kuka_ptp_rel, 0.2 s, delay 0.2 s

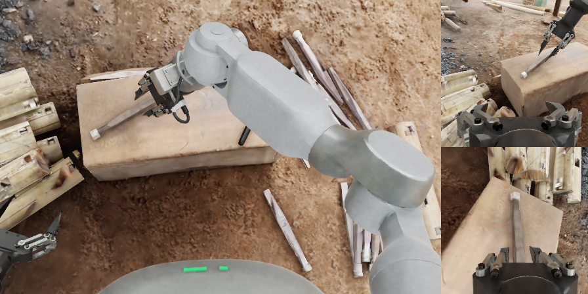R joints -6 86 -44 48 -12 1 -55, 526 153 177, 0 52 -85, 83 48 29, 34. L joints 114 -66 -50 -115 -21 9 20, 300 328 248, 79 -22 -57, -27 -96 0, 97. Camera 128 -17 1258, 28 0 -96, 1 -100 0

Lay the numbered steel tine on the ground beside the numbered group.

R: PTP_REL {A1 -0.01, A2 0.19, A3 -0.06, A4 -0.37, A5 0.00, A6 0.16, A7 0.08}
R: GRIP(34.4)
